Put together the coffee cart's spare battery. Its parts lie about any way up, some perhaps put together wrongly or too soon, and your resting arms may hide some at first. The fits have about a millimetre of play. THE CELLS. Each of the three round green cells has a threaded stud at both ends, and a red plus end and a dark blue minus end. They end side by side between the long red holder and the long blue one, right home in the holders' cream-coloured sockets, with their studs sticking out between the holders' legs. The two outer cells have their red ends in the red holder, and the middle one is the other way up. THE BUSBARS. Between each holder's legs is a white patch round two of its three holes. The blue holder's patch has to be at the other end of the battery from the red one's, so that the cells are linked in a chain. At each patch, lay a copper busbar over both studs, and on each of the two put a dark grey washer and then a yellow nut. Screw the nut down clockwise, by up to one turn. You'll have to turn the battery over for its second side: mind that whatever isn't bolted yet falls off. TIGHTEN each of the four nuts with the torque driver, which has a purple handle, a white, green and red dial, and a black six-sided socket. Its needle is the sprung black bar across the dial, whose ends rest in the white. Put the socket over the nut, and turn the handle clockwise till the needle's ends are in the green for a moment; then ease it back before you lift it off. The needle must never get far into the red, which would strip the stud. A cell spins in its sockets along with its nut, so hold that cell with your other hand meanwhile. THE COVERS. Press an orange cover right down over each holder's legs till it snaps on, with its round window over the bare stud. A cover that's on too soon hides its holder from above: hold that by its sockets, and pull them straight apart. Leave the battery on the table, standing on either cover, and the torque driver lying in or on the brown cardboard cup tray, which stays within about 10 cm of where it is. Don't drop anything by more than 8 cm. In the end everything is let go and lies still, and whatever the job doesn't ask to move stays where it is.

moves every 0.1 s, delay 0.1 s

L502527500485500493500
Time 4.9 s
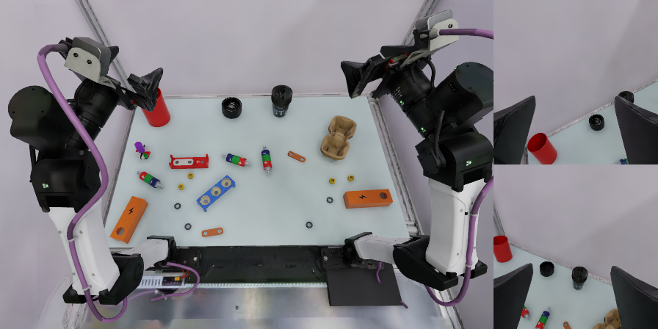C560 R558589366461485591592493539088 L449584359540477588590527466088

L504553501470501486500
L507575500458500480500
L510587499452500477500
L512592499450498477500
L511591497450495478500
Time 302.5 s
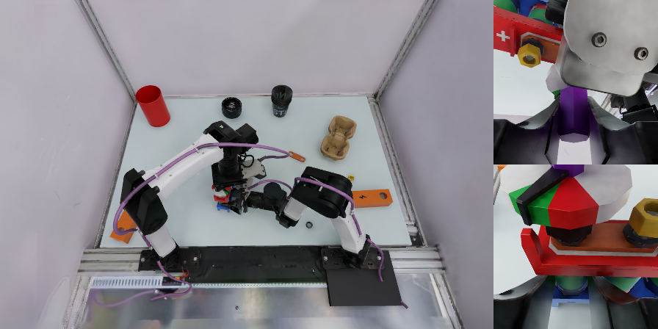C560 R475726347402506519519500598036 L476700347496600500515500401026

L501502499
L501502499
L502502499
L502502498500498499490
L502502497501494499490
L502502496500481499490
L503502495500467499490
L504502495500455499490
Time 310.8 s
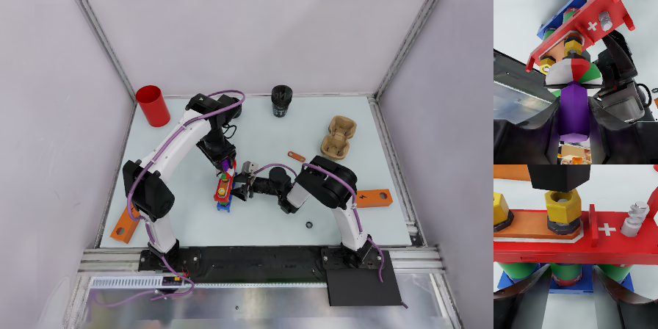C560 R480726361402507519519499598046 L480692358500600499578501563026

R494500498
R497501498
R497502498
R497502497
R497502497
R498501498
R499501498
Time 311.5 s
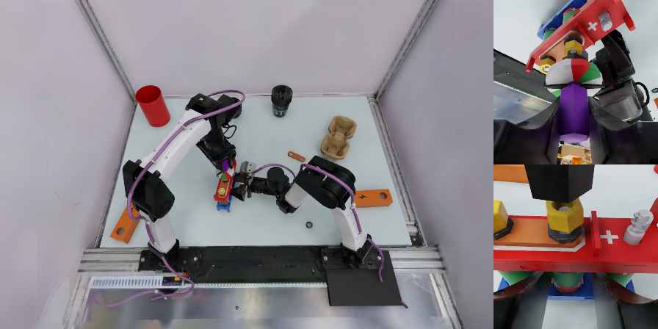C560 R479726361402507519519499598046 L480692358500600499578501563026

hold
hold
R499500499500500501474
R500500499500500501474
R500499500501500501482
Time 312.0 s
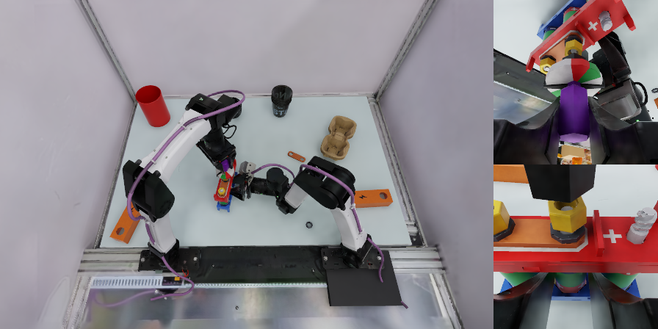C560 R478726360402507520520500598037 L480692358500600499578501563026

R500499500501500501485
R500499500501500501485
R500499500501500500485
R500499500
hold
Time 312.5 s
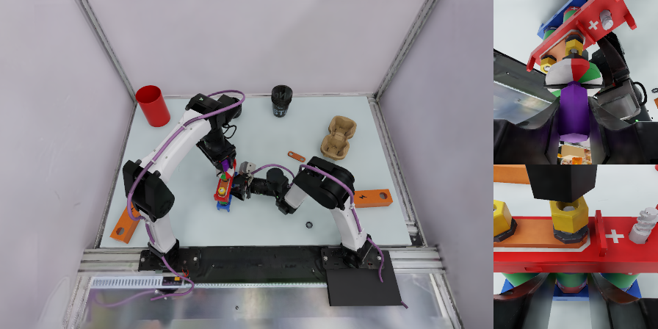C560 R478726360402507520520500598036 L480692358500600499578501563026

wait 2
R501500500 L499503500500503500490
R501501500 L498505501500507500490
L497508502500510500490
L496510502500512501490
L497510500499509501490
L497509499499507501490
L498507498499504501490
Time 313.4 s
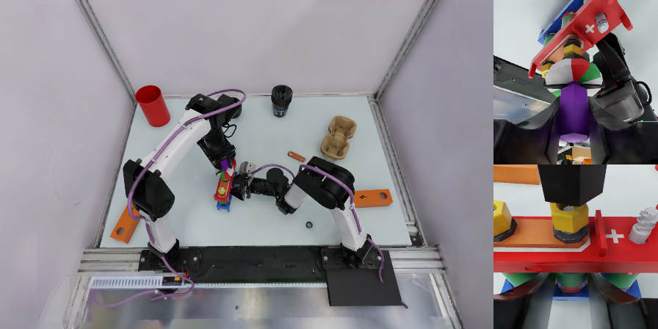C560 R478726360402507520520500598036 L480693359501600500583500556026

L498505498499503501490
L498505498
L498505497
L498504498
L499502499
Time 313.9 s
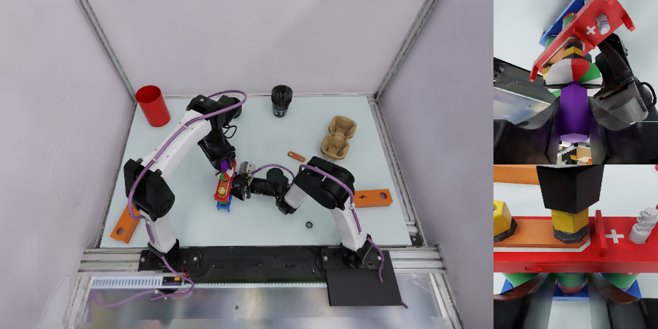C560 R478726360402507520520500598036 L479695359500600499584501553026

hold
hold
L500501499
L500502499
L500503499
L500503500
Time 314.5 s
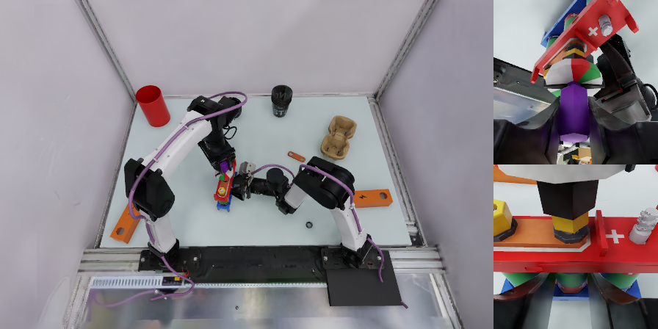C560 R478726360402507520520500598036 L479696359499600498585501553026

L500503500
L501502500
L500502500
L500501500
L500501500
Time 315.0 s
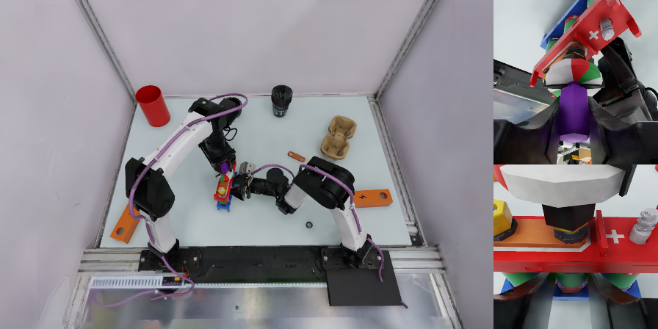C560 R478726360402507520520500598036 L479698359499600498585502553026

L500500500
L500501499
L500502499
L500502499
hold
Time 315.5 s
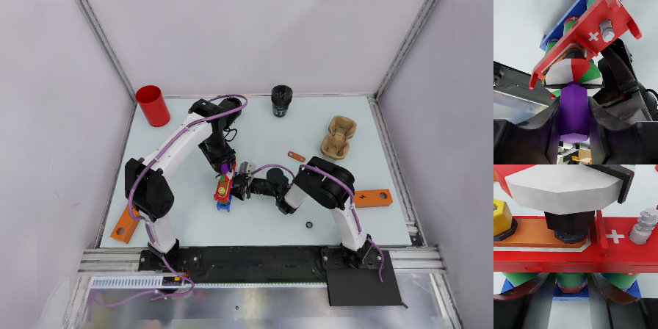C560 R478726360402507520520500598036 L479698359500600499585501553026

hold
hold
hold
hold
hold
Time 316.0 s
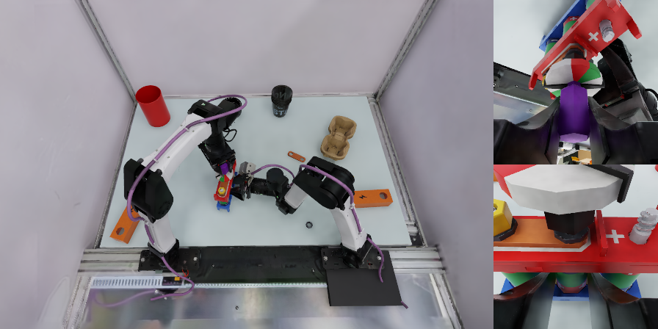C560 R478726360402507520520500598036 L479698359500600499585500553026

hold
L496502499499517500490
L492502497499534501490
L492502498499554501490
L493502500499567502490
L493502501499570504490
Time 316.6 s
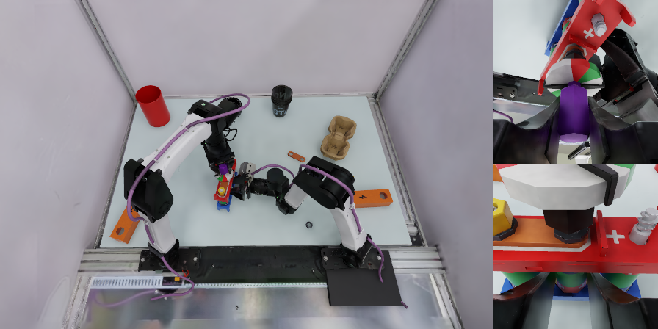C560 R478726360402506520520499598036 L479698359502600500594498533026

L493502503500568505490
L494502503500565505490
L494502505501563505490
L495502505501562505490
L496502506501561504490
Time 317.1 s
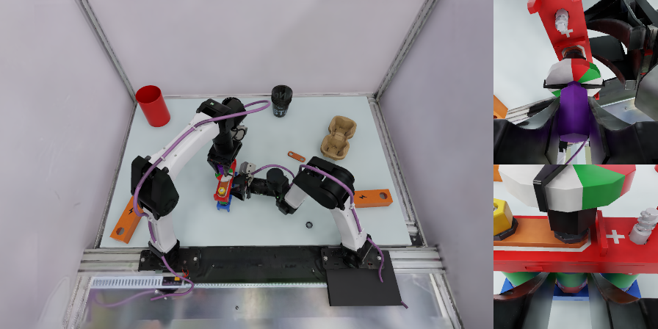C560 R478726360402506520520499598036 L478699359502600500588498453026

L497502507501561504490
L498502508501561504490
L499502508501561504490
L500502508502561504490
L501502508502562503490
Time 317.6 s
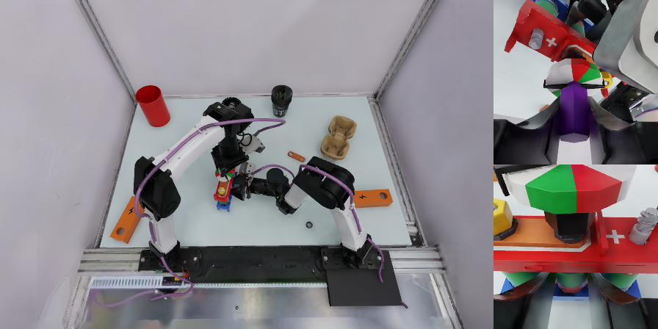C560 R478726360402506520520499598036 L478699360501600499543499410026

L502502508503562503490
L502502508503562502490
L503502508503562502490
L504502507503562502490
L506502506503562502490
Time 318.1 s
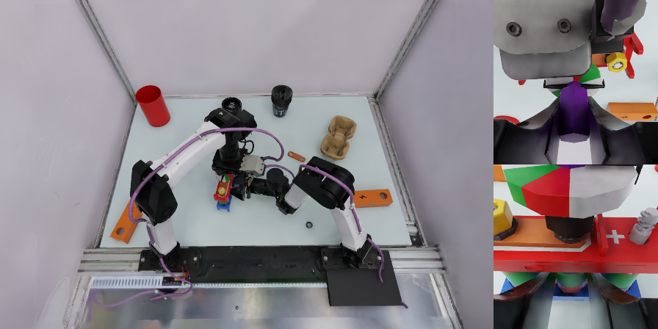C560 R478726360402506520520499598036 L479699360501600500468500405026

L505502505503556502490
L504502503502550502490
L502502502502537502490
L500502500501525502490
L499502500501515502490
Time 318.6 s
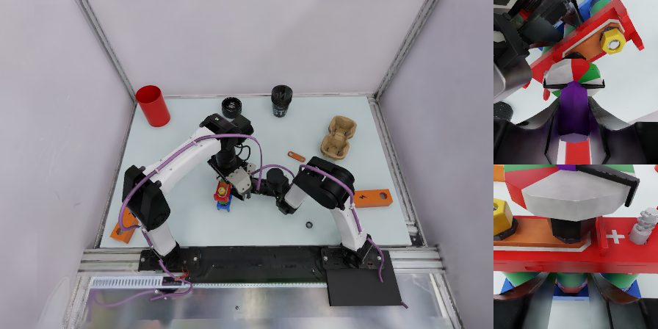C560 R478726360402506520520499598036 L479699360501600501422502438026

L500502500501508502490
L500502500500505502490
L500502500500503502490
L500502500500502502490
L500502499
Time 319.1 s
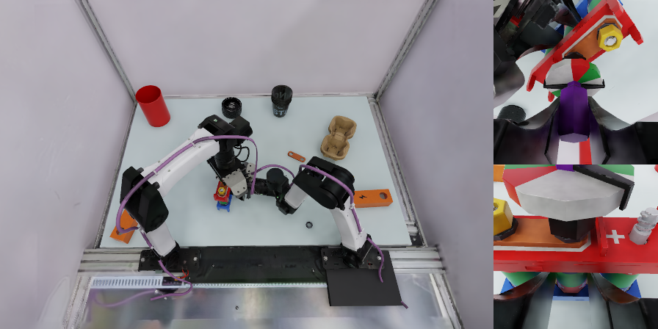C560 R478726360402506520520500598036 L479700360502600501417502445026

L500502500
L499502500
L497496498499501503490
L495490495498501504490
L495484495498500504490
L496478496498499503490
L496476496500486501490
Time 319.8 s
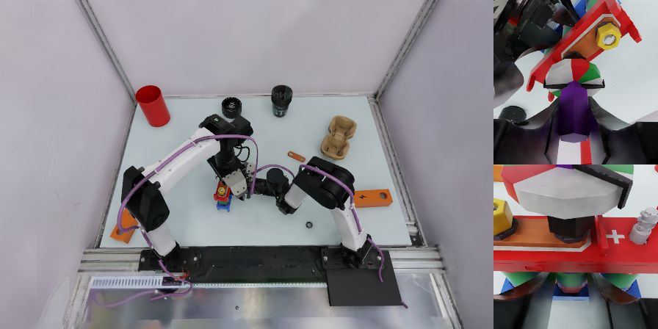C560 R478726360402506520520500598036 L479699360500600500416500446026

L495477496501473500490
L496484494500454500490
L498489491499441499490
L500492490499432498490
L501493489499428498490
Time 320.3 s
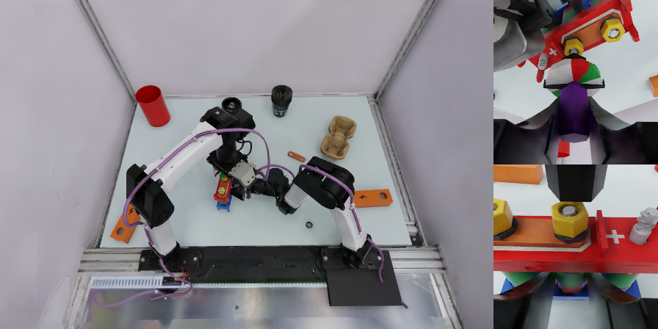C560 R478726360402506520520500598036 L477695361497600502441500419026

L503491489499425497490
L504490490499424497490
L504491490499423497490
L503491491499422497490
L504491493499422497490
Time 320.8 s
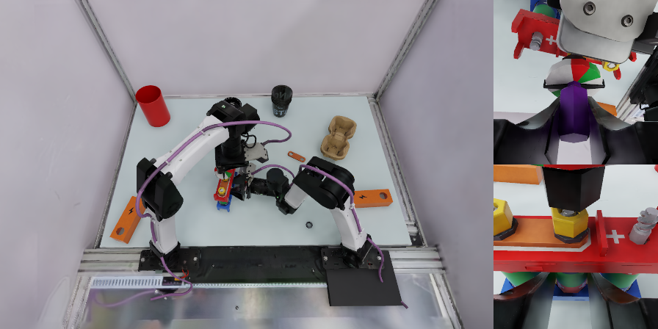C560 R478726360402506520520500598036 L478695360496600501510502400026

L506491494500422497490
L506491496500430497490
L505492496500437497490
L504491497500452497490
L503491498500465497490
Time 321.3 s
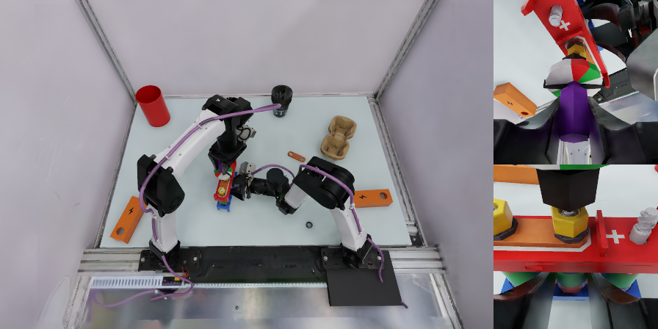C560 R478726360402506520520500598036 L478695360496600499583503444026

L503491498500478497490
L503491498500486497490
L503491498500491497490
L502490498500493497490
L502491498500494497490
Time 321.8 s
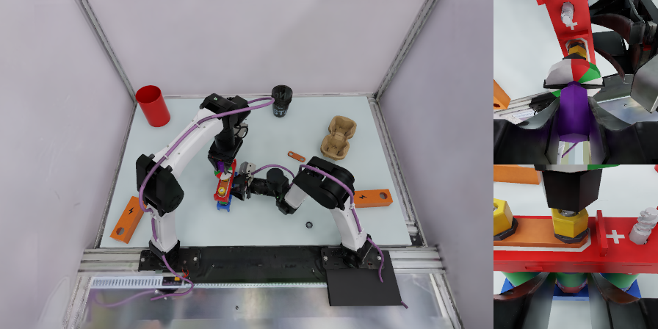C560 R478726360402506520520500598036 L478695360496600499592503462026

L502491499500495497490
L502492499500497498490
L502494498
L501497498
L501500498
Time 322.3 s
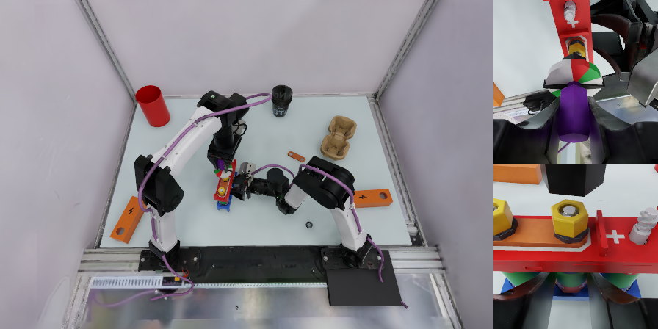C560 R478726360402506520520500598036 L478693360498600499594502467026

hold
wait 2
L500503500500505500490
L501506500500509500490
L501507500500509500490
L501510500500512500490
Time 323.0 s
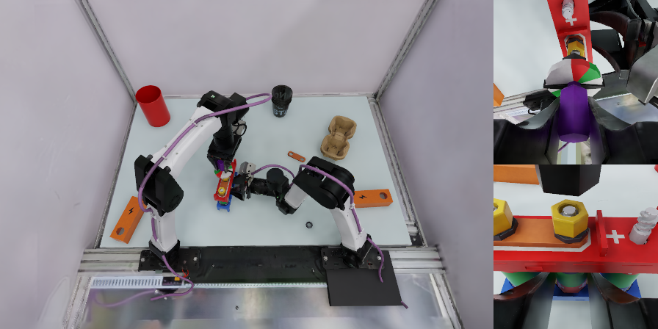C560 R478726360402506520520500598036 L478693359498600499594501465026

L501512500500514500490
L501511500501513500490
L502507501501510499490
L503504501502508499490
L503502500502506499490
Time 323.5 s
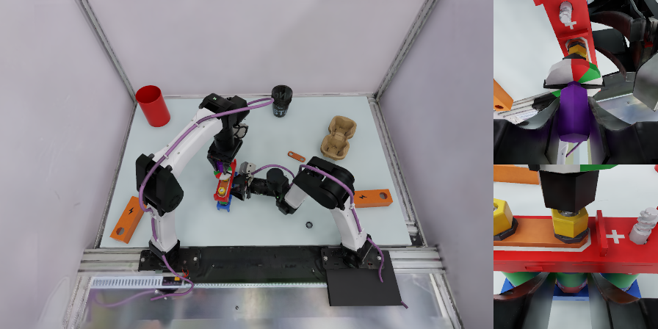C560 R478726360402506520520500598036 L478695360497600498591501458026

L503502499501505499490
L502502499501505500490
L502501498501504500490
hold
hold
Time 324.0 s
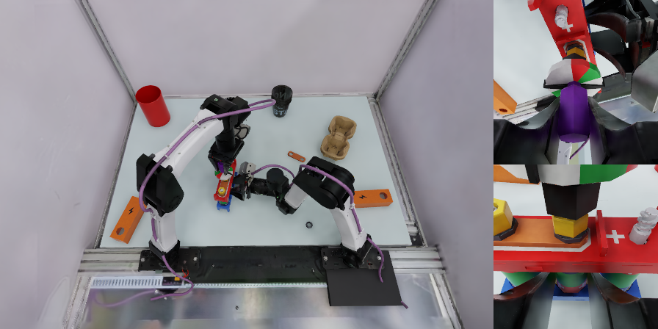C560 R478726360402506520520500598036 L479696360498600498589501454026

hold
hold
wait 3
L499502501
L499503501
L499505500
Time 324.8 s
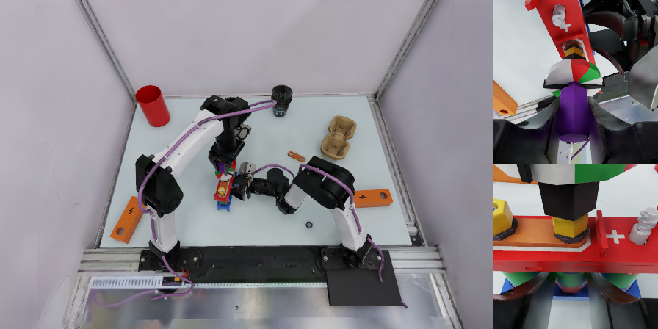C560 R478726360402506520520500598036 L479696359498600499588501453026

L500505501
L500504501
L501503502
L500504501
L500504501
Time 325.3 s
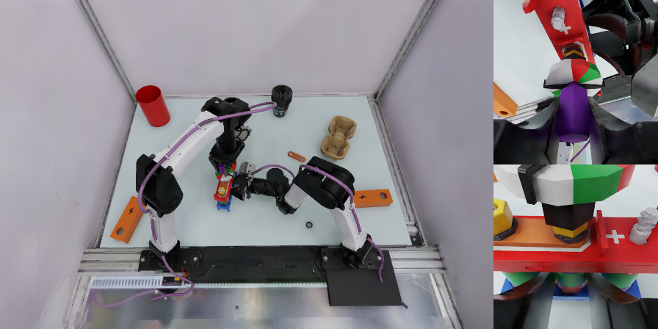C560 R478726360402506520520500598036 L479697359498600498588501453026

L500504501
L500503501
L500504501
L500504500
L500502500
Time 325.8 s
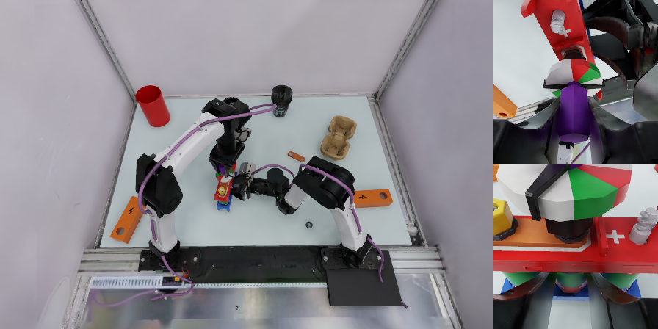C560 R478726360402506520520500598036 L479699359498600498588501453026

hold
hold
hold
L498501503500517500490
L495502506500534500490
L496502506500549500490
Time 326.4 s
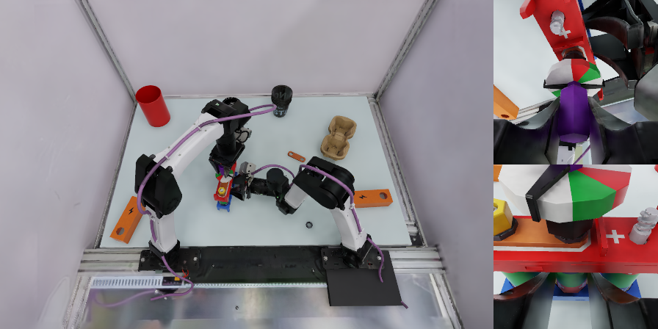C560 R478726360402506520520500598036 L479700359498600499585501448026

L498502506501558501490
L499502505501553501490
L500502504501545501490
L500503502501531501490
L500503500500521501490
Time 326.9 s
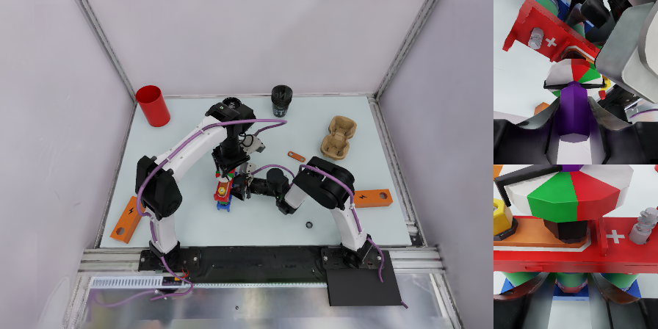C560 R478726360402506520520500598036 L479700360499600500544500410026

L500503500500512501490
L500503500500507501490
L500503501500504501490
L500503500500503501490
L500503500499503501490
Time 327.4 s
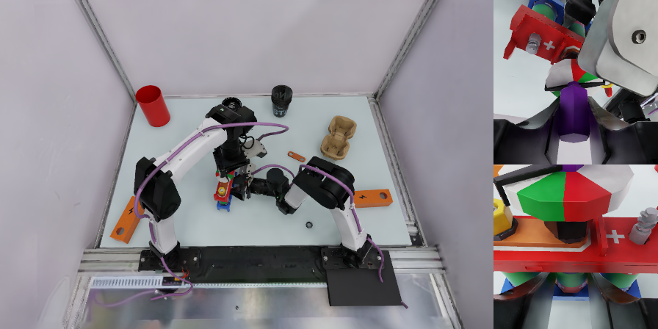C560 R478726360402506520520500598036 L479700360499600501533501406026

L500503500
L500503500
L500503500
L500502500
L500502500
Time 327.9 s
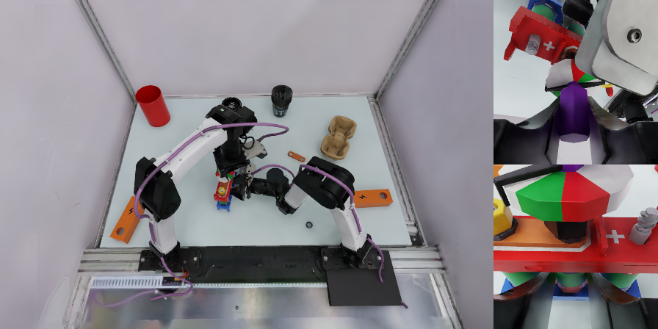C560 R478726360402506520520500598036 L479700360499600501531501405026

L500502500
L500502500
L500502500
L500502500
L500502500
L500502500
L500502500
L500502500
L500502504500517501490
L501502508500534501490
L501502507500548501490
L501502505501556501490
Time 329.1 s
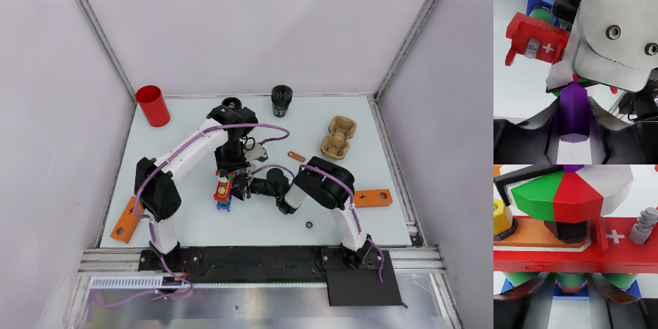C560 R478726360402506520520500598036 L479700360498600500515500401026

L500502502501544500490
L499502500501531500490
L499502501500517500490
L499502501500509500490
L499502500500505500490
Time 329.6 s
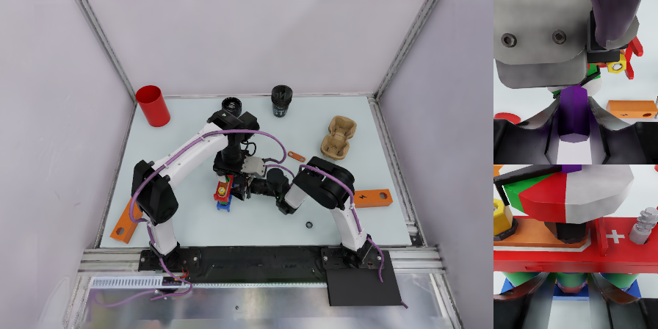C560 R478726360402506520520500598036 L479700360498600501473500404026

L499502500500503499490
L499502500
L499502500
L499502500
L499502500
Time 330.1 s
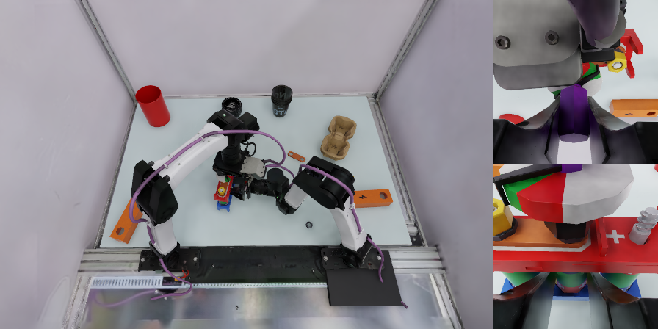C560 R478726360402506520520500598036 L479700360498600501471500404026

L498502499500498500490
L498502498500494500490
L498502496500480500490
L498502495500466499490
L498502495500454499490
L499502495499447499490
L501501495498446499490
L501502496497447498490
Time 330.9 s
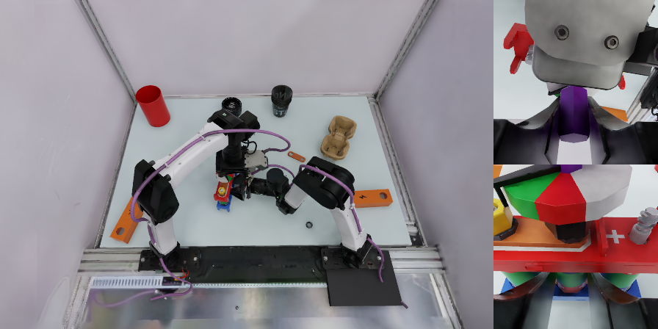C560 R478726360402506520520500598036 L479700360497600503507503400026

L500502498497458498490
L500502500497467498490
L500502500497478498490
L500502500498485499490
L497498497497490500490
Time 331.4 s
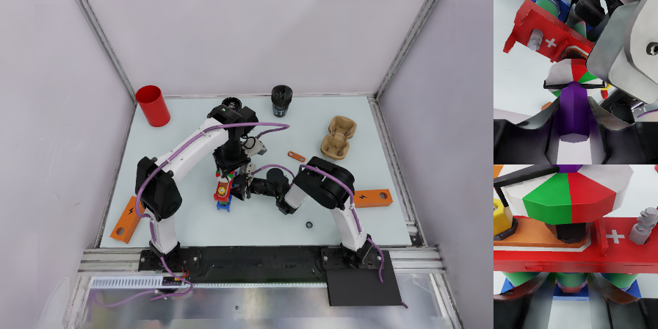C560 R478726360402506520520500598035 L479700359497600502543503410026

L494494494495492501490
L494487493496493501490
L494479493496493500490
L497473497499494498490
L500468500501494496490
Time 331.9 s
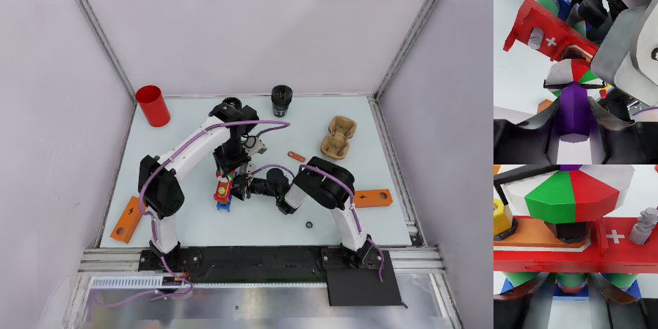C560 R478726360402506520520500598036 L479699360495600500546502411026

L499474500502494496490
L498482499501494497490
L497489497500494498490
L497490498500494497490
L498490499501494497490
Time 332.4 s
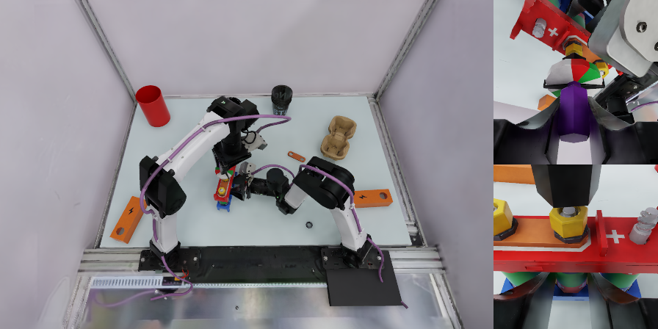C560 R478726360402506520520500598035 L479694359496600500546502411026

L499490500501494497490
L499490500501495497490
L499492500501496497490
L499495499
L500497499
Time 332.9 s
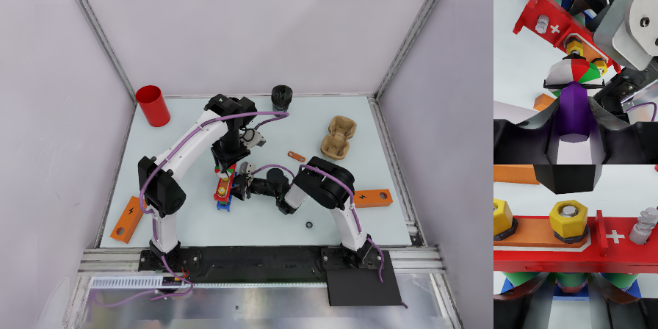C560 R478726360402506520520500598035 L479692360497600500550502413026

L500497499
L500497500
L500497500
L500497500
R499500500500500500514 L500498500
R500500500500500500511
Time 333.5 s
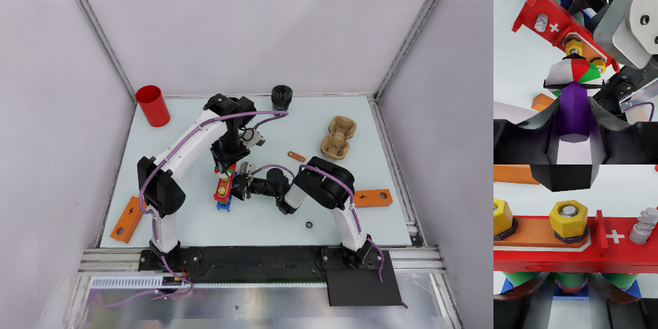C560 R478726360402506520520500598036 L479692359498600500551501414026

R500500500500500500510
R499496501
R498494501502500503500
R499494501502500503500
R499493501502499503500
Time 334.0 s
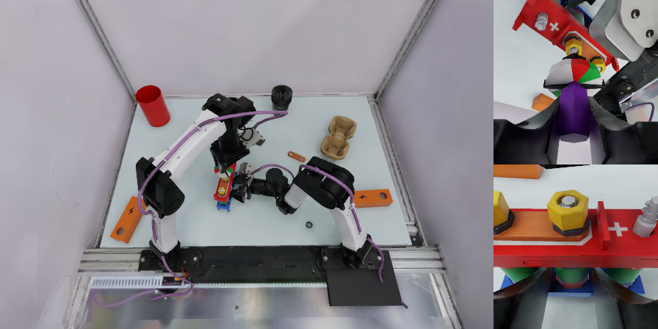C560 R479728360402509520520501598046 L479691359499600501551501414026

R498492500502499503500
R505491497502498502500
R512492495
R521492493501498500500
R527488495501499500500
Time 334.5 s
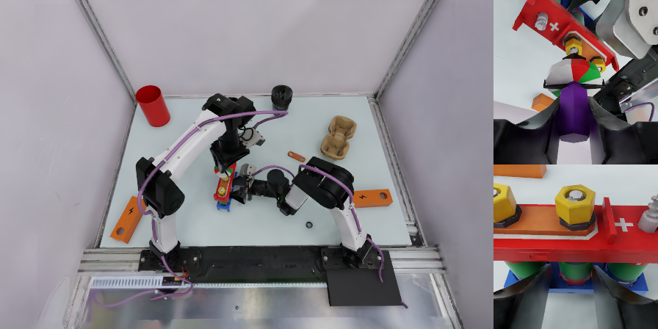C560 R479728359402509518519501598046 L479691359499600501551501414026

R529486493500498499500 L511498506503484496490
R529484491500498499500 L522495512505468492490
R530479478499494499500 L531492519508450487490
R533475465498490499500 L537491525509438482490
R536468459498489500500 L538495527506435480490
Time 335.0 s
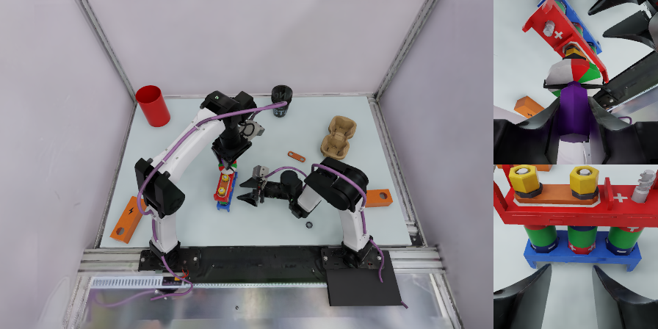C560 R490726355402510517517502599046 L482689361503600506566502425026

R536465458500490501500 L538496528504435478490
R530467468501493502500 L536495526501436479490
R524473476502495502500 L533495522498437480490
R515487488 L532495522494437482490
R509499494 L532496524491437483490
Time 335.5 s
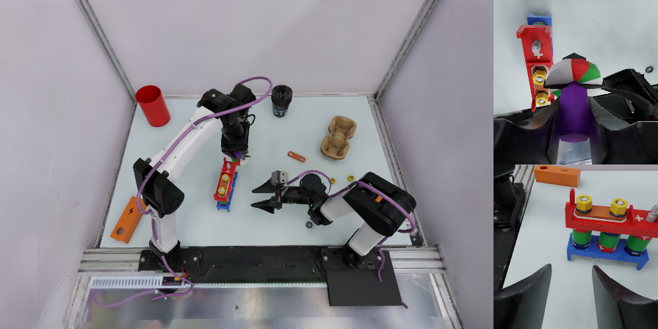C560 R503711341400504507507499600046 L493687368515597519599486495026

R505505497497500497500 L537501532491437483490
R504506498497500497500 L540510537490437482490
R504505499498500498500 L540525537487437484490
R504503499 L540533537487438484490
R504502500 L522553514480450500490
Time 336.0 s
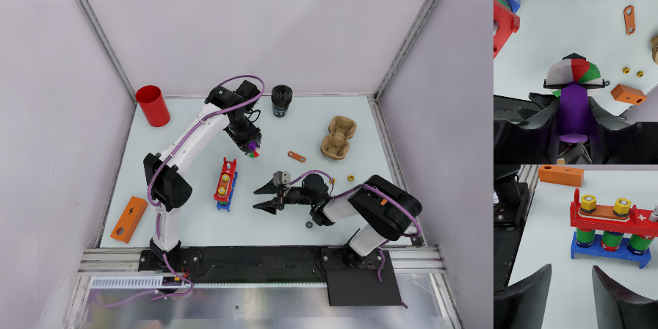C560 R503711340400505505505499600046 L503688376517596521579474555026

R502500500 L503572489471462515490
L510578500476477514490
L525574519486487508490
L525556521496493502490
L516542512499496500490
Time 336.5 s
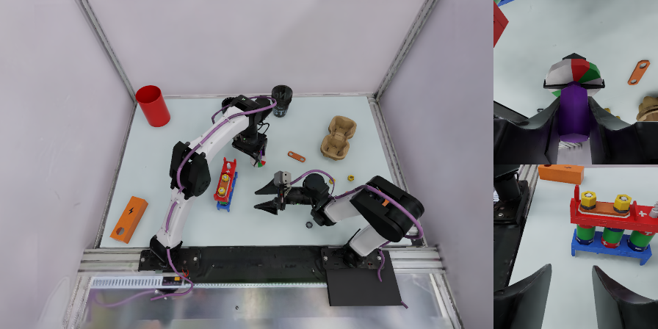C560 R504711340400506506506500600046 L510714382504600502547497588026

L505533499499497501490
L500532494498498502490
L500526494
L502519495499499501490
L504511498
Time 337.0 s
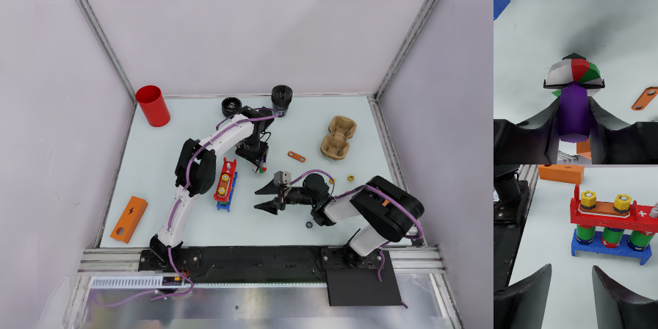C560 R504711340400506506506500600046 L510728382501600498545501589026

L504507499
L502510496
L500512493
L500510493
L501504495
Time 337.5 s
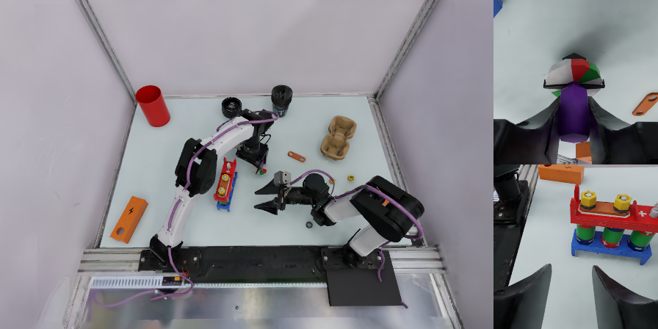C560 R504711340400506506506500600046 L510731383502600499545500589026

L502501496
L502501496
L502501496
L502501496
L502501496
L502501496
L501501496
